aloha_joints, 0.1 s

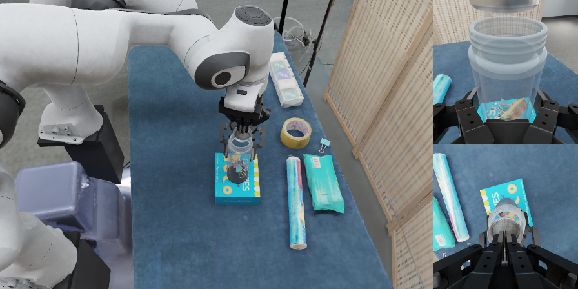R joints 22 8 1 -108 0 117 87, 548 -13 299, 1 0 -100, -95 31 -1, 2. L joints -23 32 20 -110 -77 97 97, 545 -12 163, -19 -89 -41, -98 21 0, 65. Camera 454 -563 999, 3 58 -82, 100 -4 0
[-0.408, 0.566, 0.357, -1.926, -1.344, 1.688, 1.698, 0.76, 0.377, 0.145, 0.025, -1.891, -0.005, 2.041, 1.515, 0.02]

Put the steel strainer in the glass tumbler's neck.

[-0.408, 0.566, 0.357, -1.926, -1.344, 1.688, 1.698, 0.29, 0.376, 0.139, 0.025, -1.900, -0.004, 2.041, 1.516, 0.00]
